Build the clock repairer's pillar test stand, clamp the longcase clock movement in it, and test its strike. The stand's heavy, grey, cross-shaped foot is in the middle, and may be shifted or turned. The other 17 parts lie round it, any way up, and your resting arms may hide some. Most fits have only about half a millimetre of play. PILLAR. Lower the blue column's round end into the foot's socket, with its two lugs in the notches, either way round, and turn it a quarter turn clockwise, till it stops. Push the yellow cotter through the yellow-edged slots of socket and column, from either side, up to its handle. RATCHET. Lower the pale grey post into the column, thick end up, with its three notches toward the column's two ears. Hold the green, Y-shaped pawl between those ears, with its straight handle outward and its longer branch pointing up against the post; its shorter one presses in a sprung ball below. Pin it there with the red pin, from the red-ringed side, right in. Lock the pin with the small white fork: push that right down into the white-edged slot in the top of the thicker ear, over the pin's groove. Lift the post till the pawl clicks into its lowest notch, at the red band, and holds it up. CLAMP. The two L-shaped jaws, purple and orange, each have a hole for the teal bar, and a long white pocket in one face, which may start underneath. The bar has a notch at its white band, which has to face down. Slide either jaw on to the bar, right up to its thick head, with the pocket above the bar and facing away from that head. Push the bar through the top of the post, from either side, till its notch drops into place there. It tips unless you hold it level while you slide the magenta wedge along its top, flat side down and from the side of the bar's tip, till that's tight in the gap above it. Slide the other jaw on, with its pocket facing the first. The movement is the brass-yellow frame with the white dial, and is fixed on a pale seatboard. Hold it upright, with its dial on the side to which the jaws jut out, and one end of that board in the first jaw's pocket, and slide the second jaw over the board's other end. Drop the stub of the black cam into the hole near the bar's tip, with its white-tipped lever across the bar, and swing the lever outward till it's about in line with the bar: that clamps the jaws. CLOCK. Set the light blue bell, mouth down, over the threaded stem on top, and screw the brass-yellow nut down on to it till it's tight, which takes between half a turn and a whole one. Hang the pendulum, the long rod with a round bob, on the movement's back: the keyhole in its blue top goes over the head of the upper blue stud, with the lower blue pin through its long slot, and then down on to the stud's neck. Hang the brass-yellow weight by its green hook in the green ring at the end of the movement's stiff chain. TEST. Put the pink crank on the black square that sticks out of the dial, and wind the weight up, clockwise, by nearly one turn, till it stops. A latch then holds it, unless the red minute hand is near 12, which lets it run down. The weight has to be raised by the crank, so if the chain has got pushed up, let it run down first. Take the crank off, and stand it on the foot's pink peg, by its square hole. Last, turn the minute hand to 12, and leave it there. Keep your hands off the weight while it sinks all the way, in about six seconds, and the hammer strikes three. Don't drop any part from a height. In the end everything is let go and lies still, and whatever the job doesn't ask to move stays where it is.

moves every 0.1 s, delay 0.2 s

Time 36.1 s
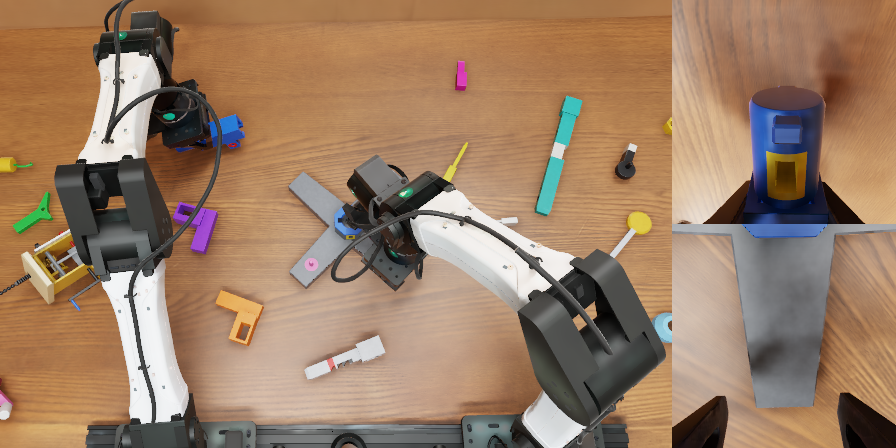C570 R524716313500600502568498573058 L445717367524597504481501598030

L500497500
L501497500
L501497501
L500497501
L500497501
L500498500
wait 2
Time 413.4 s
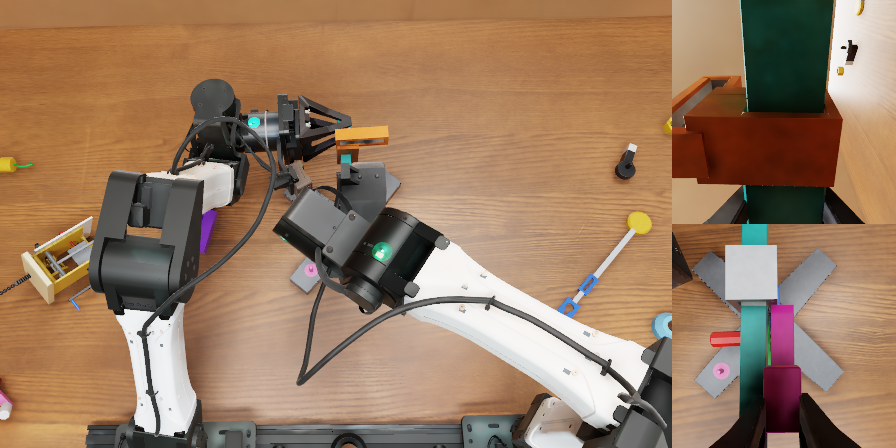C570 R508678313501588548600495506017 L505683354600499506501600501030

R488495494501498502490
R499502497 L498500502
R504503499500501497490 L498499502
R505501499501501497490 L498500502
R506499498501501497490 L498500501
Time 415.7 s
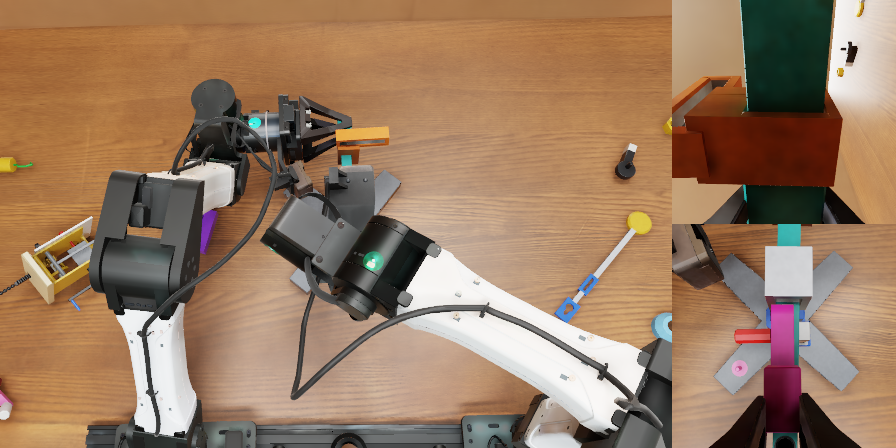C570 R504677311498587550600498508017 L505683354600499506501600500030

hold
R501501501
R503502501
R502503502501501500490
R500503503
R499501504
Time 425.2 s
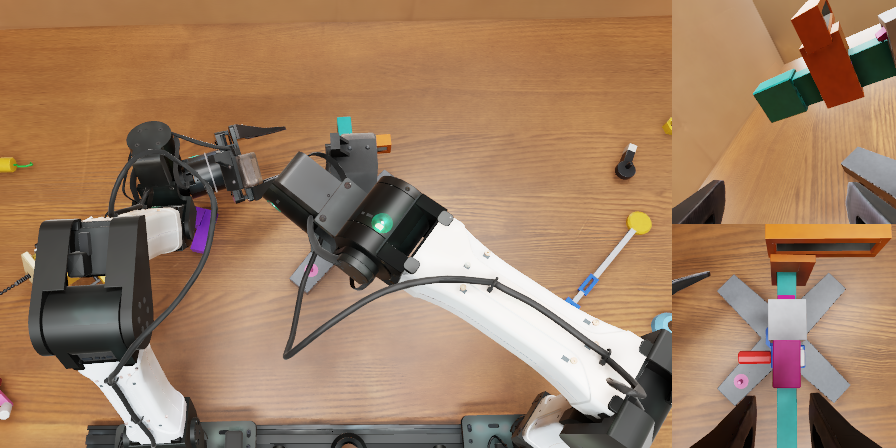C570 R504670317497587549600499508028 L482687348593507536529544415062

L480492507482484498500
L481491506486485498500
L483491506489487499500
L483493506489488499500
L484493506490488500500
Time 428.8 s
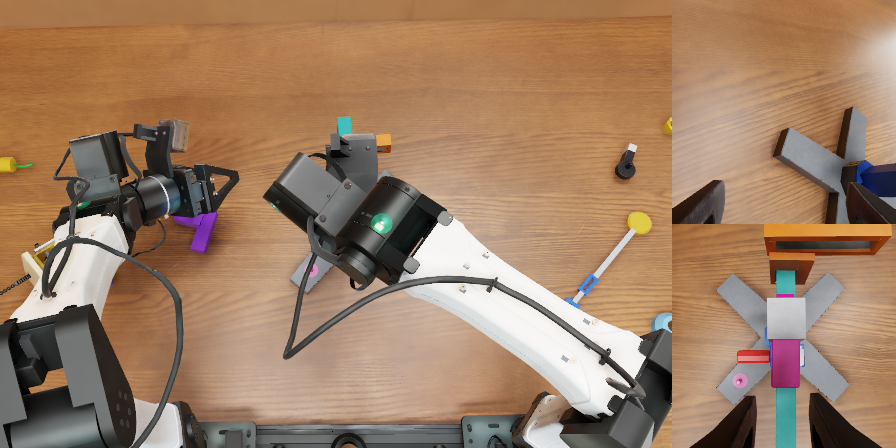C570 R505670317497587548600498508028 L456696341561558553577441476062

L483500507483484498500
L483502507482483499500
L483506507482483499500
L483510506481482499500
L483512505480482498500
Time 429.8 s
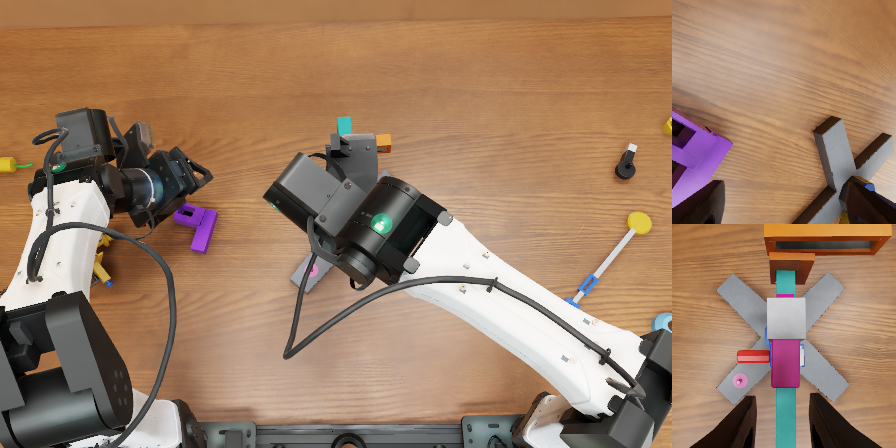C570 R505670317497587548600498508028 L446700338545581537571442540062

L486513505480481502500
L488514504480481502500
L489514505481482503500
L489515504481482504500
L489514504481482504500
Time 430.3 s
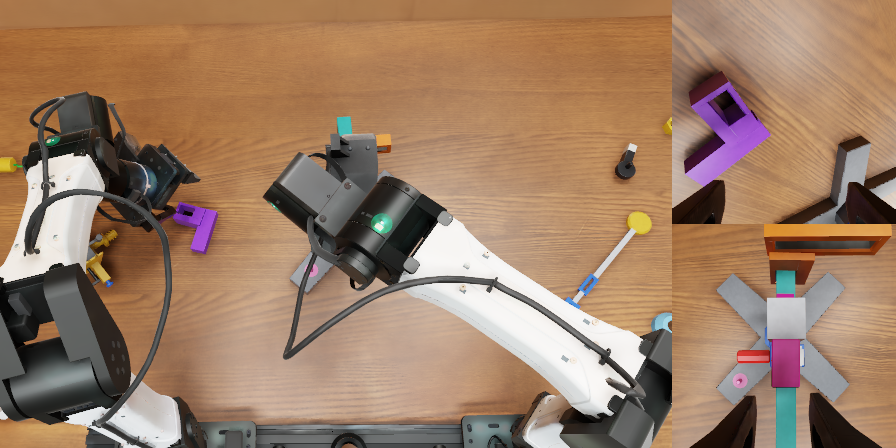C570 R505670317497587548600498508028 L441703336537590523559458569062

L491515504480482505500
L492516503480482505500
L494516504481482506500
L494516503481482507500
L497517505486487506500
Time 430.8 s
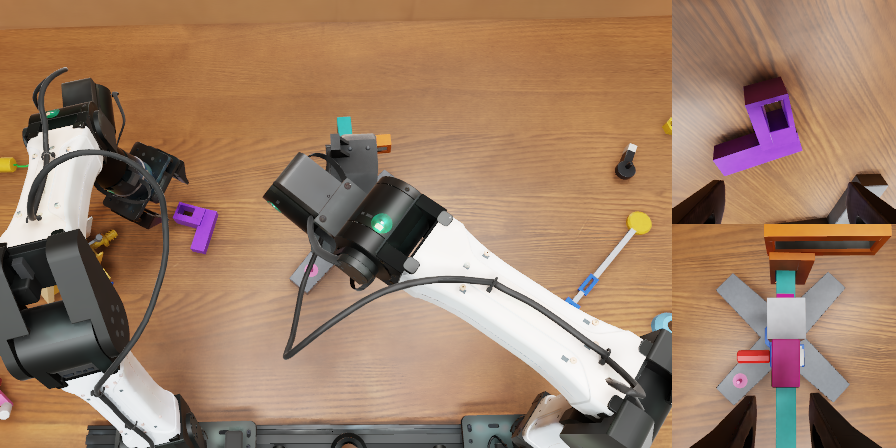C570 R505670317497587548600498508028 L437706335530595508544478587062

L500517506491491505500
L502516505494495503500
L503515505495497503500
L503516505496498502500
L504516505496498502500
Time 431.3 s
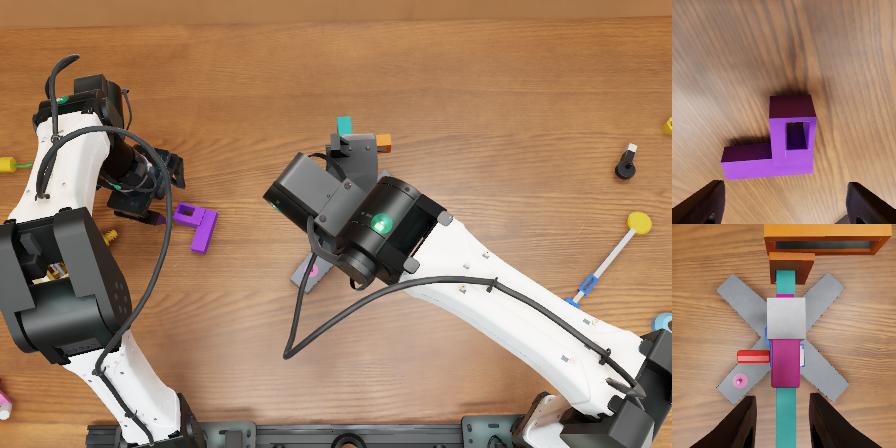C570 R505670317497587548600498508028 L435710334525597497529495596062

L504514505497499502500
L504513505497500501500
L504511504
L504511504
L504510504
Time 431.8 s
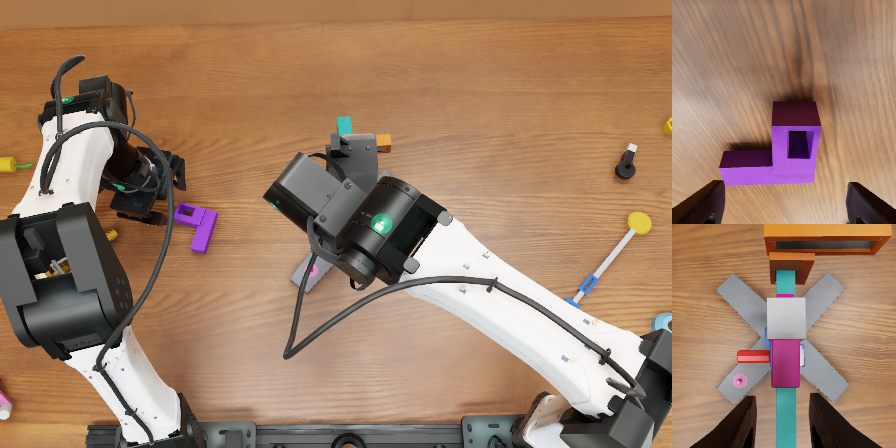C570 R505670317497587548600498508028 L435712334524597495527498596062

L504509504
L503507504
L501503504
L500500503
L499500502
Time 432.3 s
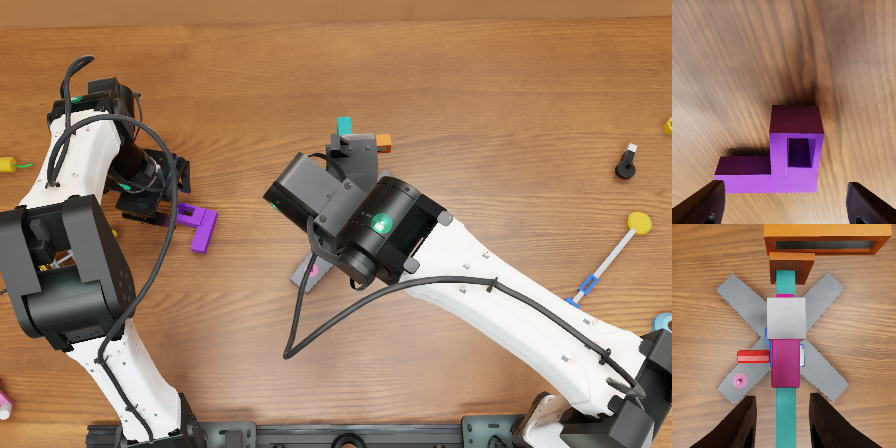C570 R505670317497587548600498508028 L436715334524597492527501596062

hold
hold
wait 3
L501509501
L502516502500500499500
L503516498
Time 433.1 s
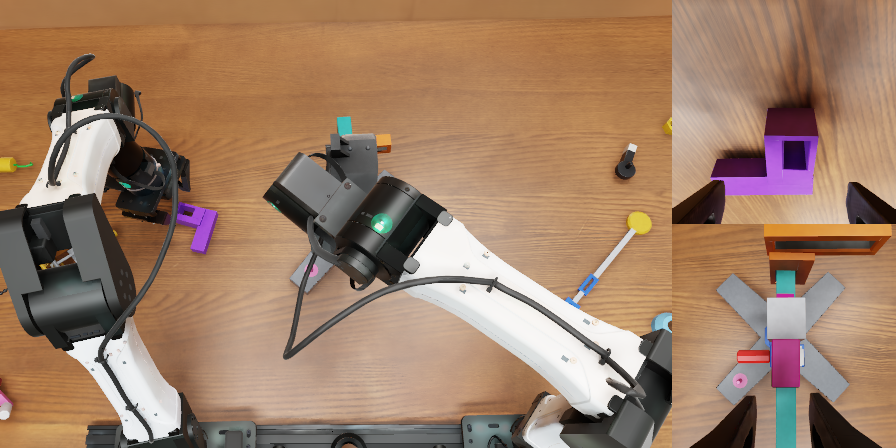C570 R505670317497587548600498508028 L436715335524597493527500596062

L505517493497500498500
L506516491497500498500
L506517490497500498500
L506516489496500498500
L505512489496500498500
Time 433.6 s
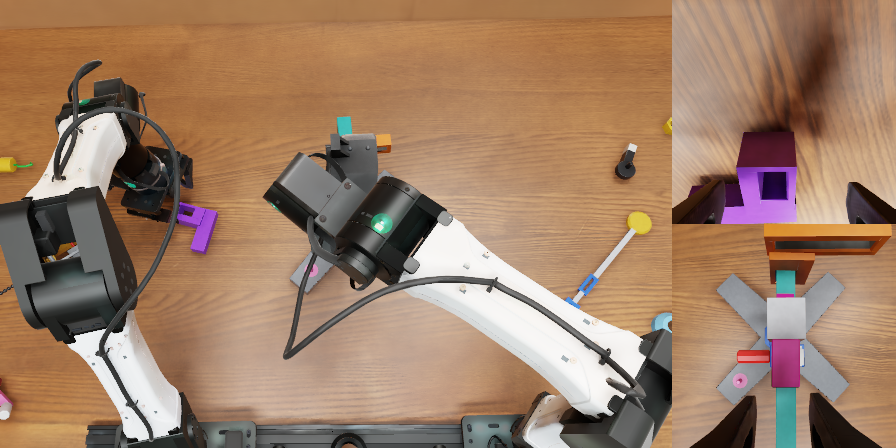C570 R505670317497587548600498508028 L436720338523597496528497596062

L505512489497500498500
L505512490497499498500
L506513489497499498500
L506511490497500498500
L506509489496500498500
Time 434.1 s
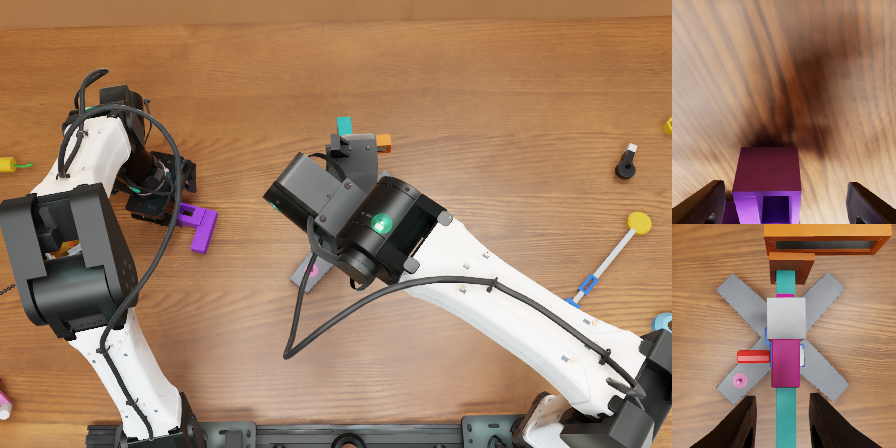C570 R505670317497587548600498508028 L436723338523597496528497596062

L505507490496500498500
L504506490497500498500
L504505490497499498500
L504505490497499498500
L503503493
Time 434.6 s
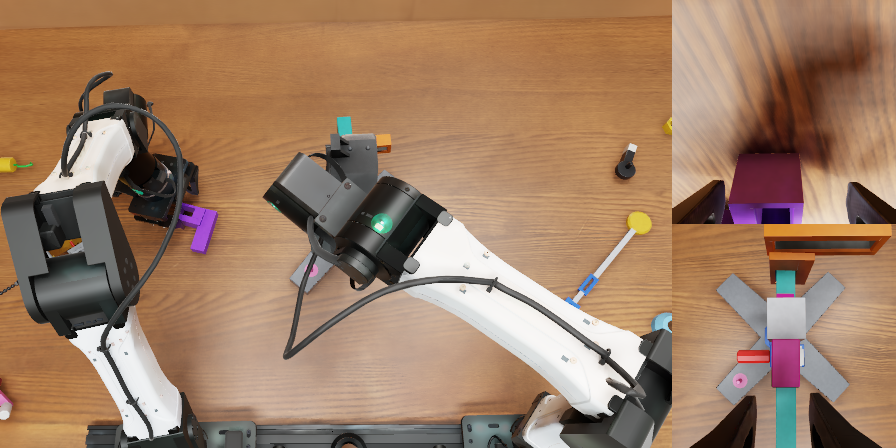C570 R505670317497587548600498508028 L437725337523597495528498596062

L502501497
L502500498
hold
hold
hold
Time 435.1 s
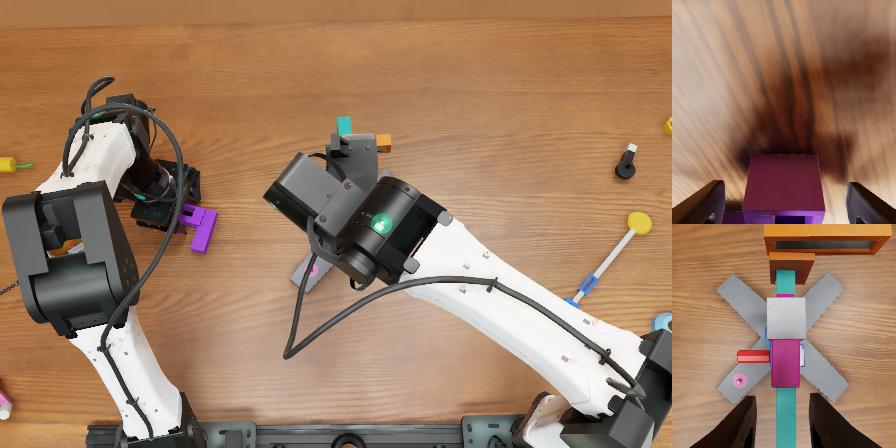C570 R505670317497587548600498508028 L438726335525597493527500596062

hold
L499499500500500501460
L499499500500500501460
L499499500500500501460
L499499501500501501471
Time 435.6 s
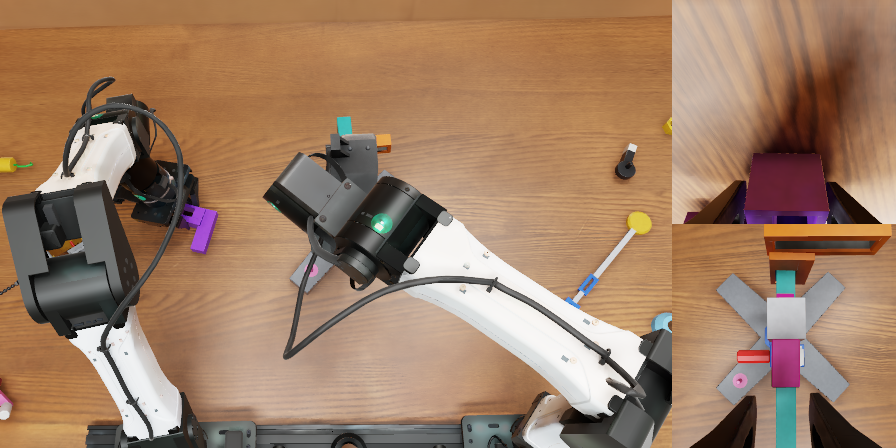C570 R505670317497587548600498508028 L438726335525597493527500596035

L499499501500501501471
L499499502501501501471
L499493501
L500486499500500500490
L500481500
L500475504
L498476509505500501490
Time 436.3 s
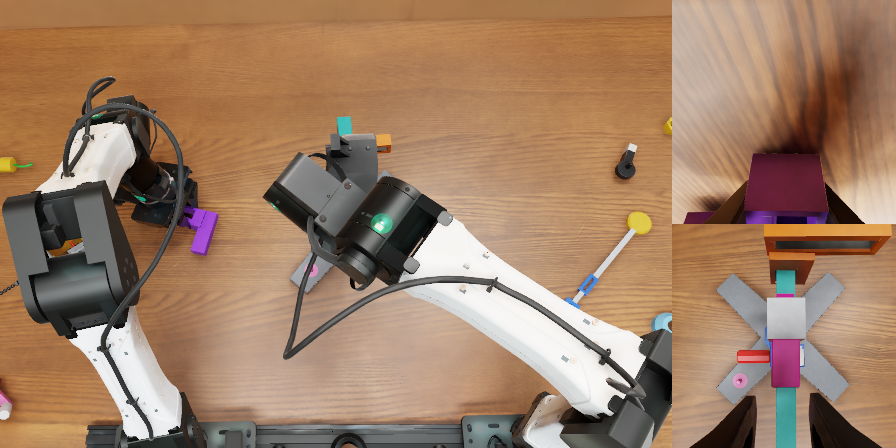C570 R505670317497587548600498508028 L438726333526596490527502596030

L498479512506500501490
L498483510505500501490
L498485509505500501490
L498486508505500501490
L498486508505500501490
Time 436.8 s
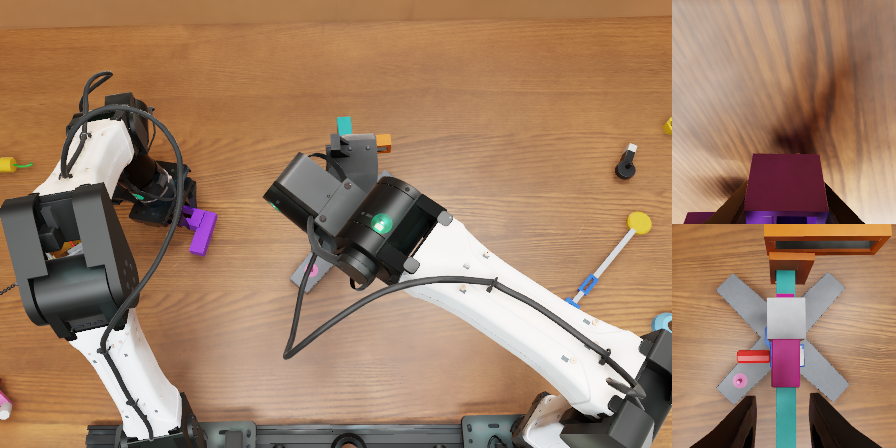C570 R505670317497587548600498508028 L438723333526596489527503596030

L498487507504500501490
L499491505
L500497502
hold
hold
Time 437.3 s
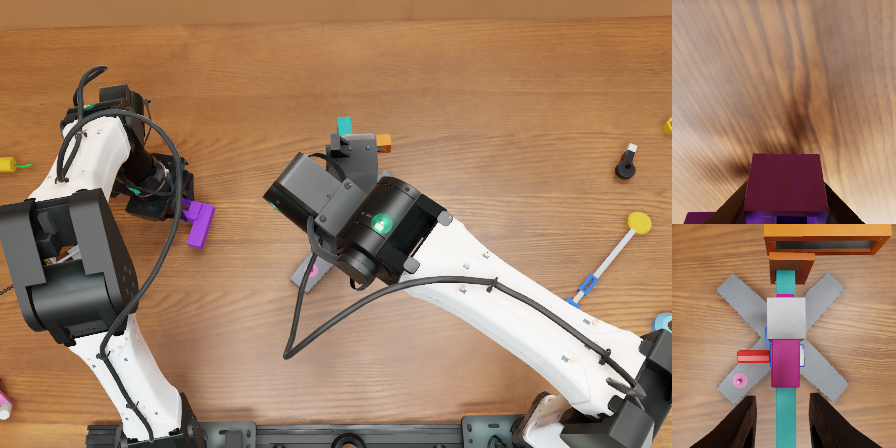C570 R505670317497587548600498508028 L438720335525597493527500596030

hold
R494496493500496504521 L502486496501497495490
R489492487500492509521 L504472493503493490490
R482490480500487514510 L507460491506489484490
R478489476500485516500 L510457488507487480490
R484494481499488511500 L508475488503490484490
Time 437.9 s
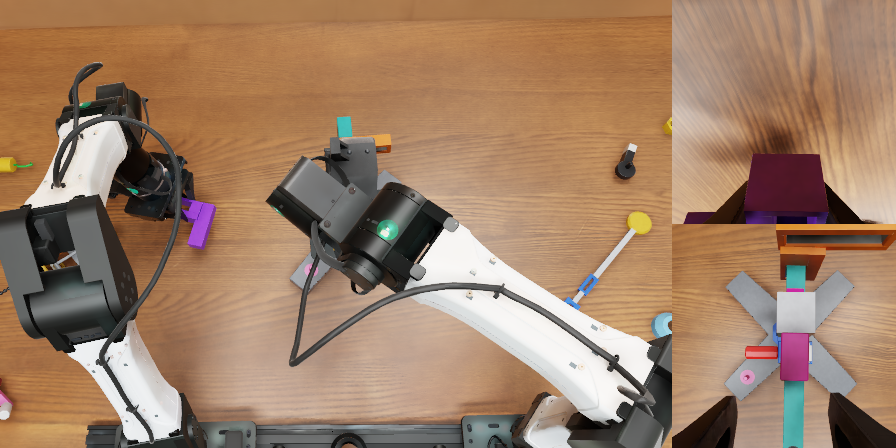C570 R503669315491587549599504512049 L439714334529596495525497597030

R481500480498488510500 L513482484501490482490
R476503479498487512500 L516482481501489480490
R470505475498485515500 L518476476502487477490
R469505474498484516500 L519472478504486476490
R468508475498483515500 L521476477504486475490
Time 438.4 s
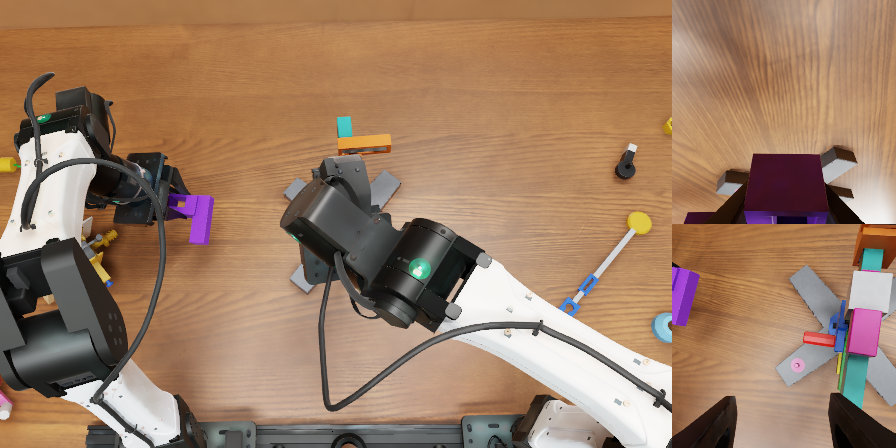C570 R495667308467582546594522527049 L443701329546589508511486598030

R468511475498483515500 L522480477504486474490
R468514478498483515500 L522483477504486474490
R468516480497483514500 L521483479505486474490
R470518487497486510500 L521486480504487473490
R472520491498488506500 L520489481504487473490
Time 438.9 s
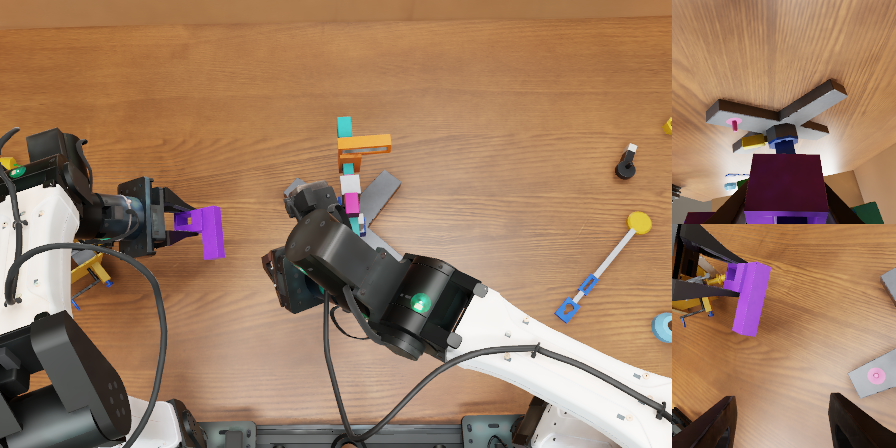C570 R482670302440570538579543544049 L450691319564573523490478597030

R480520494498492502500 L515493487502490479490
R489520494497495499500 L514494487502490478490
R494514496498496498500 L513495487503490478490
R495509497499497499500 L511497487501491480490
R495509498 L510497489501492480490
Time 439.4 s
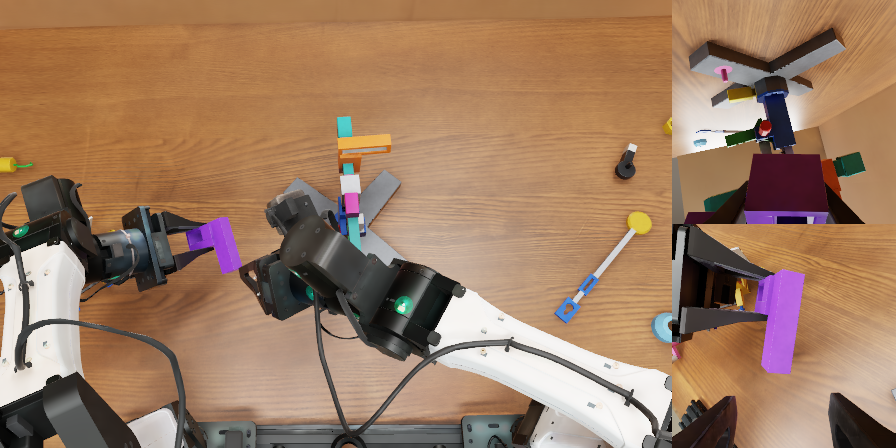C570 R475674300431565532570550551049 L456688313574556537472475593030

R495509498 L509499491501492481490
R497508498 L509500490500492481490
R498505498 L507499491500493483490
R499502499 L506500492499494483490
L506503493499494483490
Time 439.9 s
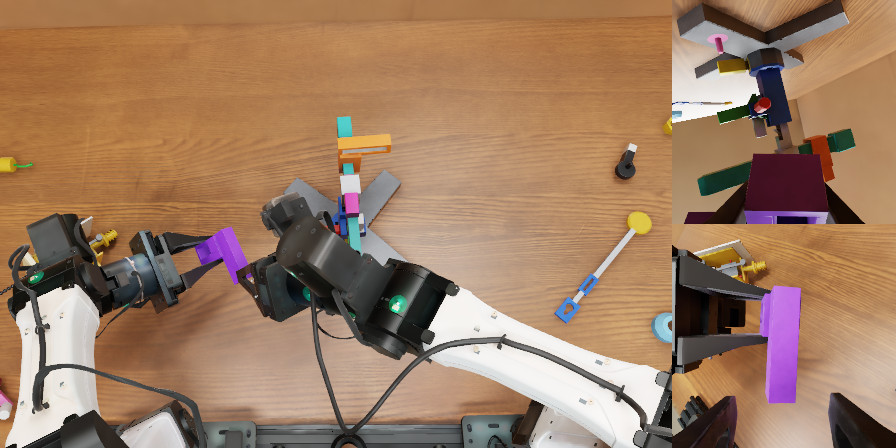C570 R474676299431566530570550552049 L459688309578542547460476588030

L506504492499494483490
L506503491498494483490
L504502492497496486490
L503501494496498488490
L502501496497499491490
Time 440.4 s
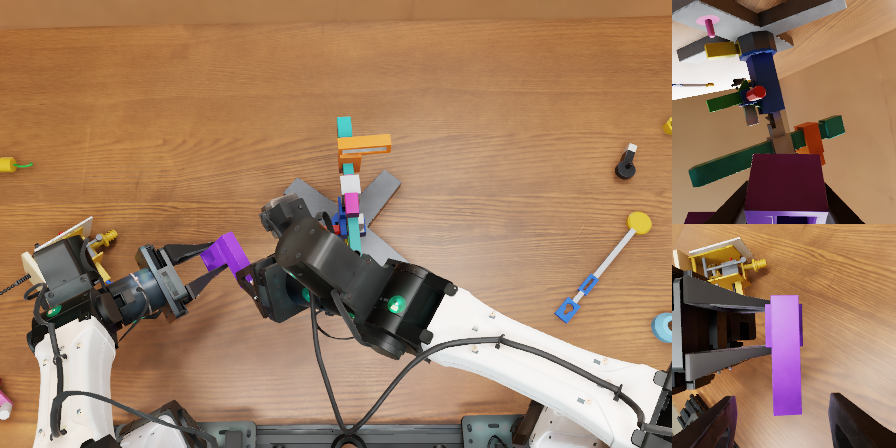C570 R473676299431566529569550552049 L461689308578532554452476584030

L502502496498500492490
L501502496498500493490
L501502496499500494490
L501503497498500495490
L501503498499500496490
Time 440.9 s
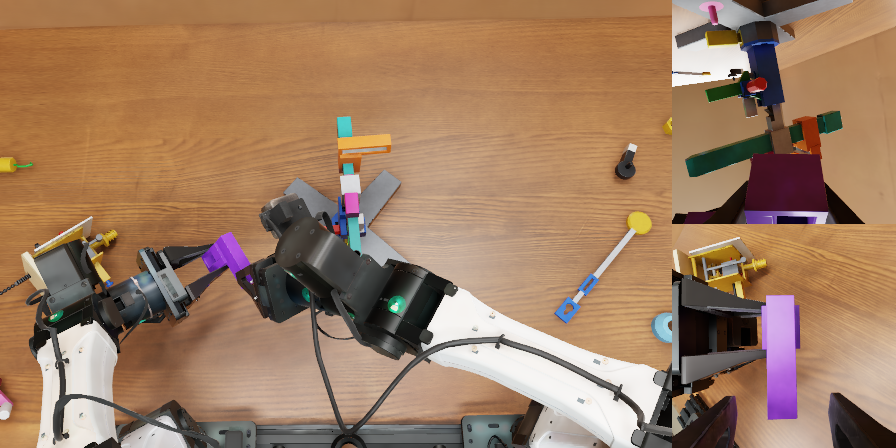C570 R473676299431566529569550552049 L461688307579528555449481584030

hold
hold
hold
hold
hold
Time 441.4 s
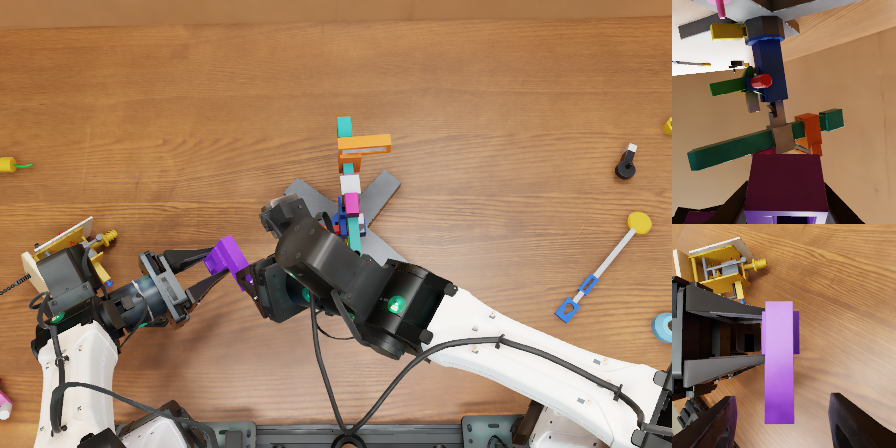C570 R473676299431566529569550552049 L462689306580525554448484584030

R495504502
R490508503500501499500
R491508502
R492504503
R492497506502502502500
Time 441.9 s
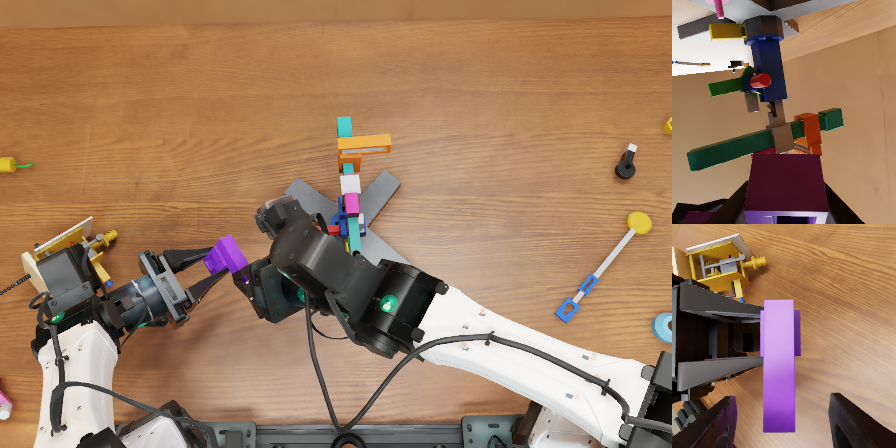C570 R472679299431567528569549552049 L461689306580525554448484584030

R492497507502502502500
R492499506
R493499506
R492498507
R493496507
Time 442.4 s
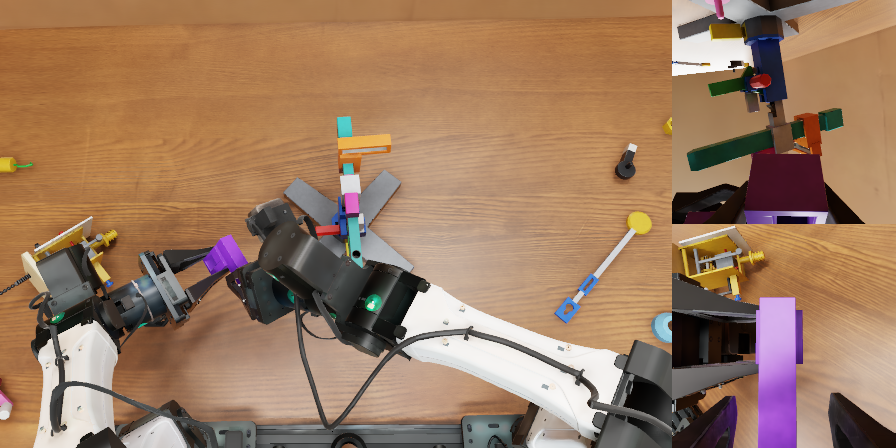C570 R469682299431567528569549553049 L461689306580525554448484584030

R495494506501502502500
R496490505501502502500
R496489505501502502500
R496489505501502502500
R496489505501502502500
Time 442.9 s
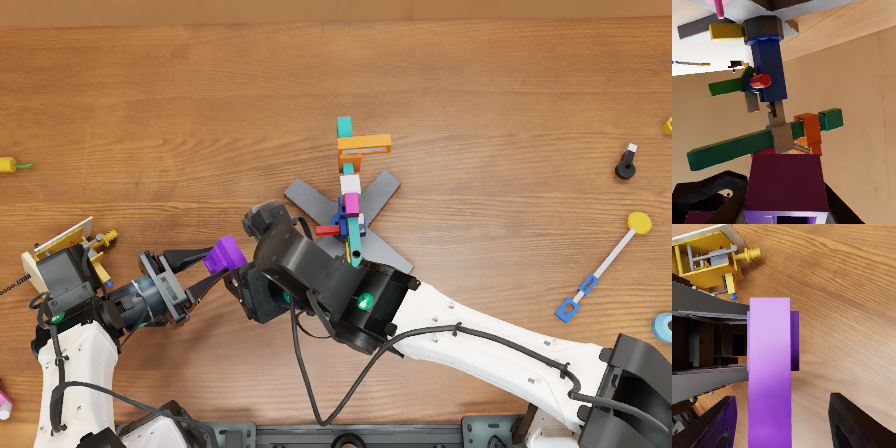C570 R468684300432568528570549553049 L461689306580525554448484584030

R497489505501502502500
R498491503
R500496502
hold
hold
hold
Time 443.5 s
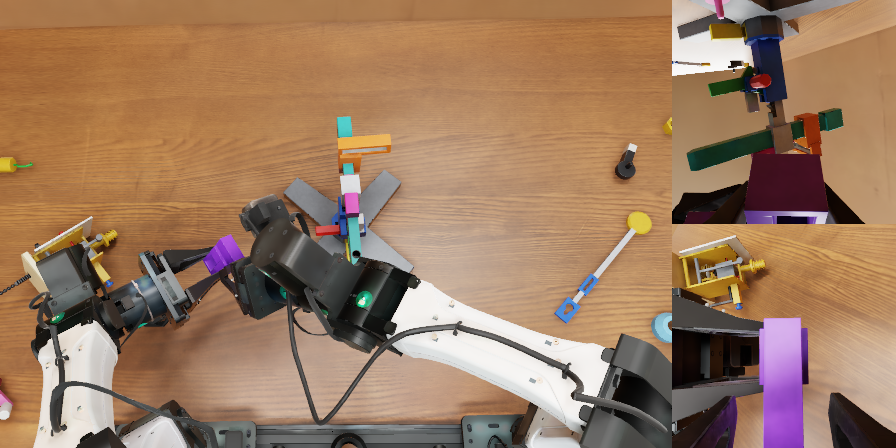C570 R467682301431566530570550552049 L461689306580525554448484584030

R500498500500500500460
R500499500500500500460
R500499500500500500474
R500499500500500501485
R500499500500500501485
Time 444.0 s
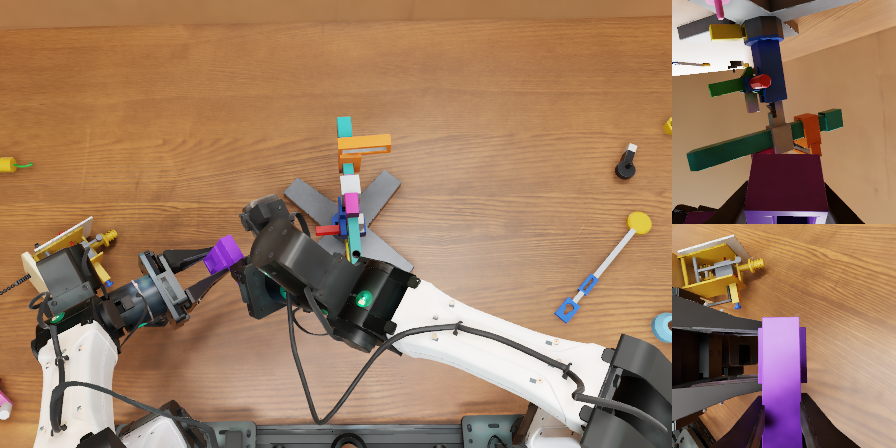C570 R467682301431566530570549552017 L461689306580525554448484584030

R500499500500500500485
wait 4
L500500500500500500514
L500500500500500500514
L500500500500500500512
hold
hold
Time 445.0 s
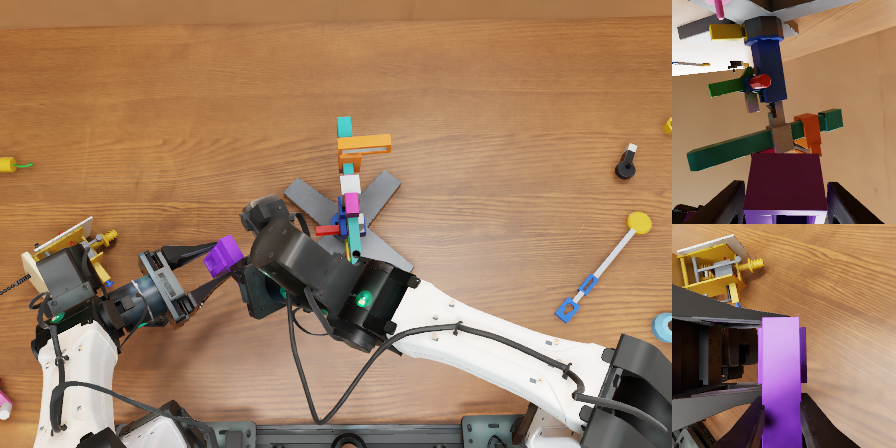C570 R467682301432567530570549551017 L461689306580525554448484584042

L500500499
L498500498
L497499497
L492497495
L487492495504501502500
L483489496508502505500
L481488497513503508500
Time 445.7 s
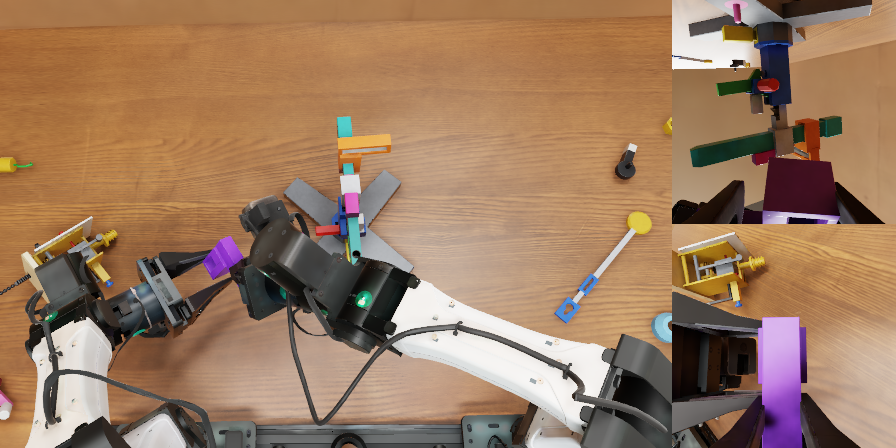C570 R467682300431567529570550552017 L460690303580526554446494584043

R507493500503495498490 L479489497515502510500
R513488498505489495490 L476491496515501511500
R520482494508483494490 L469494500514495512500
R523474492510479496490 L463498504512489513500
R527472487510476497490 L463498504509486510500
